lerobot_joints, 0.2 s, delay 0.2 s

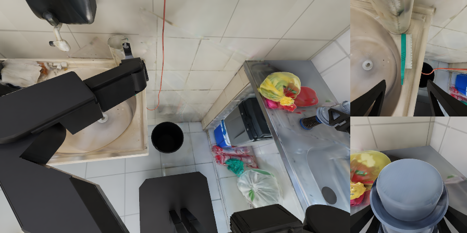R joints -40 107 73 -91 -104 2 -10, 344 -673 163, 90 -26 -34, -28 -96 0, 69. L joints 96 -32 -102 86 113 62 -40, 600 216 126, 50 9 -86, 19 -98 0, 61. Camera 184 153 623, 39 -17 -90, -13 -98 12
{"right_j1.pos": -40.5, "right_j2.pos": 106.8, "right_j3.pos": 73.1, "right_j4.pos": -90.8, "right_j5.pos": -103.6, "right_j6.pos": 1.8, "right_j7.pos": -10.5, "right_grip.pos": 69, "left_j1.pos": 95.6, "left_j2.pos": -32.5, "left_j3.pos": -102.4, "left_j4.pos": 85.7, "left_j5.pos": 112.6, "left_j6.pos": 61.9, "left_j7.pos": -40.3, "left_grip.pos": 61}

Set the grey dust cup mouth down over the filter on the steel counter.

{"right_j1.pos": -40.2, "right_j2.pos": 105.7, "right_j3.pos": 75.1, "right_j4.pos": -90.3, "right_j5.pos": -103.3, "right_j6.pos": 1.7, "right_j7.pos": -12.9, "right_grip.pos": 58, "left_j1.pos": 92.8, "left_j2.pos": -31.9, "left_j3.pos": -102.2, "left_j4.pos": 82.9, "left_j5.pos": 111.8, "left_j6.pos": 59.6, "left_j7.pos": -38.7, "left_grip.pos": 56}
